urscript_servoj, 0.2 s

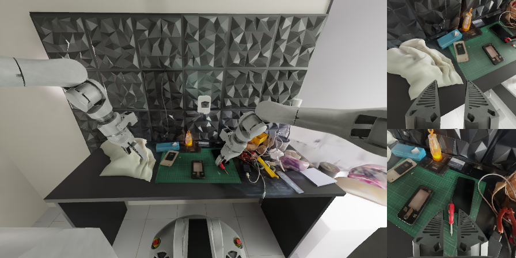R joints -7 -52 -87 -98 113 -53 -36, 345 -137 35, 38 19 -91, 44 -90 0, 44. L joints -41 71 128 -107 -113 62 15, 277 298 145, 31 -14 -94, -42 -91 -1, 89. Base. Camera -241 25 553, 89 -1 -46, -1 -100 0
servoj([-0.1212, -0.9051, -1.5179, -1.7105, 1.9763, -0.9291, -0.6198]) # right
rq_move(161) # right
servoj([-0.7241, 1.2333, 2.2385, -1.8623, -1.9807, 1.0853, 0.2632]) # left
rq_move(65) # left
set_base([0.000, 0.000, 0.0000])

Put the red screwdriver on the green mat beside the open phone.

servoj([-0.1217, -0.9042, -1.5180, -1.7083, 1.9753, -0.9288, -0.6181]) # right
servoj([-0.7249, 1.2646, 2.2256, -1.8524, -1.9049, 1.1192, 0.1809]) # left
rq_move(62) # left
set_base([0.000, 0.000, 0.0002])
